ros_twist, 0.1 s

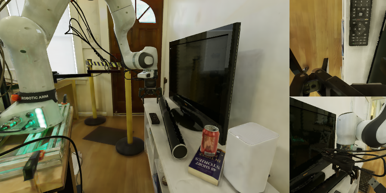R 546 110 146, -1 -5 -100, 95 -32 0, 86. Camera 167 -666 433, 39 88 -27, 92 -40 0

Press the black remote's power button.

twist: {linear: {x: 0.000, y: 0.000, z: 0.000}, angular: {x: 0.00, y: 0.00, z: 0.00}}
gripper: {position: 0.087}
